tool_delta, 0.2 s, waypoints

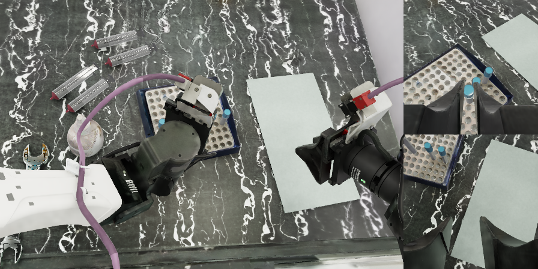R 267 538 236, -45 51 73, 85 0 52, 36. L 87 574 306, 45 20 87, 89 -6 -44, 14. Camera 703, 13 90 41, 99 -14 0

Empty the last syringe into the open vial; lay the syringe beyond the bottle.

R500500500500500500499 L484483502506498501486
